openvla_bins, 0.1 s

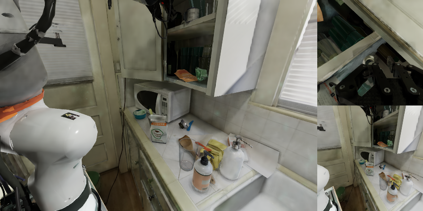R 74 -514 734, 29 5 95, -53 -82 21, 28. Camera 511, 0 -93 -37

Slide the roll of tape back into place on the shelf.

133 128 134 128 128 128 80
